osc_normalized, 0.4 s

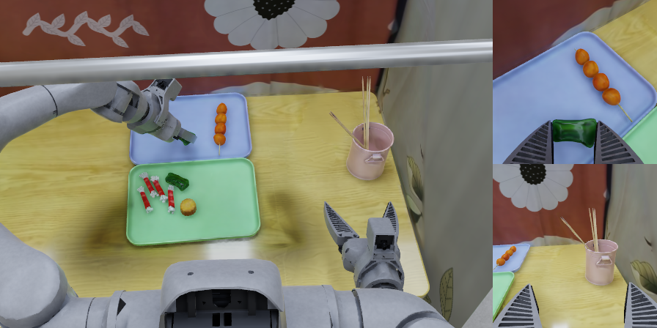R 356 -265 158, 93 -2 -37, -3 -100 -1, 119. L 639 110 66, 41 -29 -86, -57 -82 0, 55. Camera -236 -16 1149, 58 -2 -81, -4 -100 0

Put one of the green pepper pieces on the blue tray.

[0.000, 0.000, 0.000, 0.000, 0.000, 0.000, -0.99, 0.217, 0.192, 0.000, -0.009, -0.017, -0.140, 0.17]
